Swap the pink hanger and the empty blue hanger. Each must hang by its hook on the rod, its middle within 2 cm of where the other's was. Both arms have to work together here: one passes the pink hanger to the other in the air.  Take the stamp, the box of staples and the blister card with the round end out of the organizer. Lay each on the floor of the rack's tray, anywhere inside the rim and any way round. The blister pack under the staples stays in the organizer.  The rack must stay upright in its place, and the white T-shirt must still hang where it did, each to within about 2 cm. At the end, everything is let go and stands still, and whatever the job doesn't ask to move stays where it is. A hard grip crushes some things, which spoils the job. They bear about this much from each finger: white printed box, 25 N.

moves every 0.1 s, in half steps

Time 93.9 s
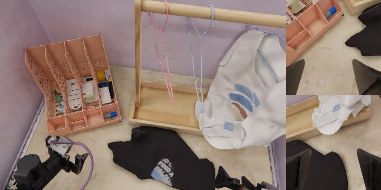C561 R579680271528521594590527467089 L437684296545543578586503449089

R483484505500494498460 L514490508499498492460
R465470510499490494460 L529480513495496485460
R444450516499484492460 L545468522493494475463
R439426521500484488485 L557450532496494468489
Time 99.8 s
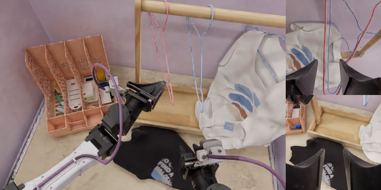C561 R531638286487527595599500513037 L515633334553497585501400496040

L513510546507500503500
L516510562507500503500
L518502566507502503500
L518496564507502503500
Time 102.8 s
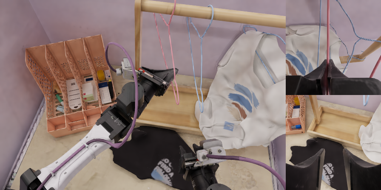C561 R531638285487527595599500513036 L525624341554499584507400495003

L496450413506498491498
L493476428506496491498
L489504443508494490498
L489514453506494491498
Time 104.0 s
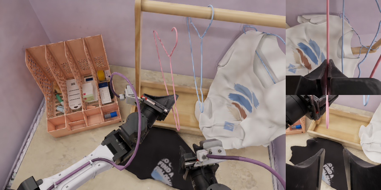C561 R531638285487527595599500513036 L526642329554502584509400497003

L492468477512498486498
L492470477510498486498
L494472479510498488498
L494474479510498488498
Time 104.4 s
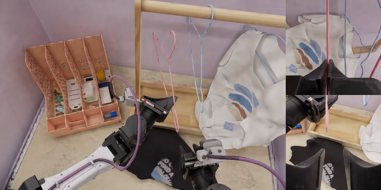C561 R531638285487527595599500513036 L526644329554501584508400496003

L494470481510498488498
L494468481508498488498
L495466483508498488498
L495466483508498490498
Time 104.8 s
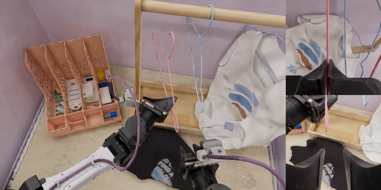C561 R531638285487527595599500513036 L526644328553499585507400495003

L497466482506500491498
L497468482506500491498
L497470482506500491498
L494470487505500493498
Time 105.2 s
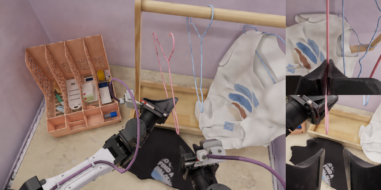C561 R531638285487527595599500513036 L526643327554497584505400493003

L493474493505498493498
L494482499
L498494500
L502508502
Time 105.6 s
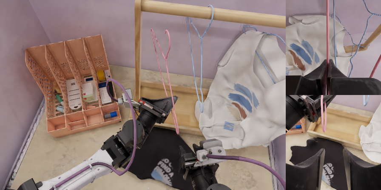C561 R531638285487527595599500513036 L525639326552493585501400491003

L502510502
L504510501
L502510502
L504510499
L504510499
L502510502
L502510502
L502510502
L502510502
L502510502
L502510502
L502508502
L502508502
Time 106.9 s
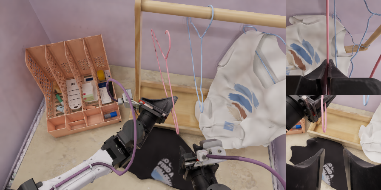C561 R531638285487527595599500513036 L525639326552493585502400491003

L502506502
L502506502
L502506502
R491502508 L502504502
R481504516 L500504502
R470506534
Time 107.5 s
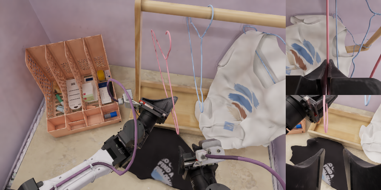C561 R530639286487528595599500514036 L525640326553494585502400492003

R462508550
R467504561
R474496560505504503500
R484486554505504505500
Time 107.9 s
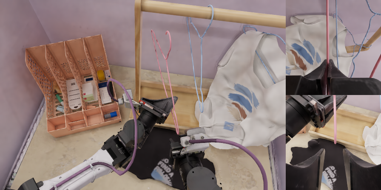C561 R524642293487531594599498515036 L525640326553494585502400492003

R491482540507504505500
R497484537507504505500
R498490533505502505500
R498492535505502503500
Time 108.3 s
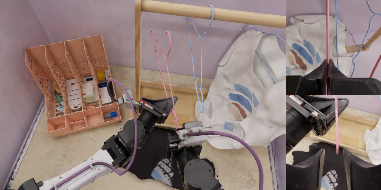C561 R523640296487529595599499514036 L525640326553494585502400492003

R498492535
R498492531
R498492531
R498492531
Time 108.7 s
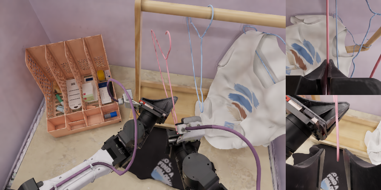C561 R522640299487529595599500514036 L525640326553494585502400492003

R499492527
R500494522
R503494518
R503492516
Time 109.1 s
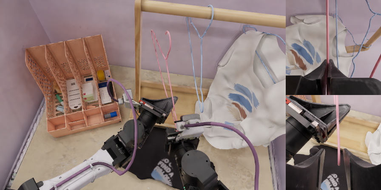C561 R522640301487529595599500514036 L525640326553494585502400492003

R503492516
R503492516
R503494514
R501496508502502500463
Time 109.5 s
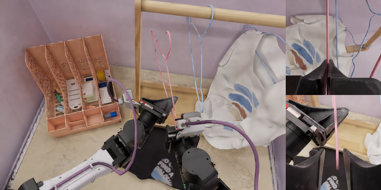C561 R522640302487528595599500513029 L525640326553494585502400492003

R500498502502500500463
R500498500500500500477
R494498499
R496498499
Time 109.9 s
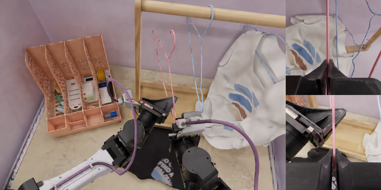C561 R523640303489528595599499512004 L525640326552494585502400492003

R496498499
R496498499
R496498499
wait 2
L502500498500500500538
L502500498500500500538
